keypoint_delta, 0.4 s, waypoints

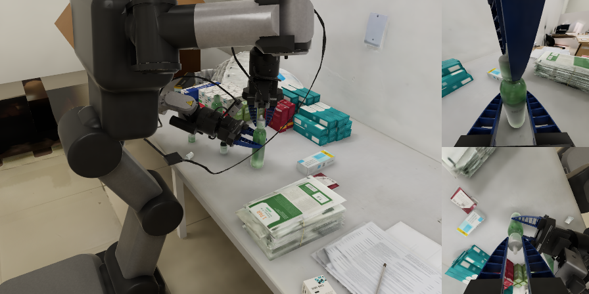R 128 539 1023, 1 100 0, -99 1 12, 28. L 130 614 1019, 90 22 -39, -40 0 -92, 43. Camera 708, 0 53 85, 100 0 0

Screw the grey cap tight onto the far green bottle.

R500504500469501495531500504 L500500500517501541483501462
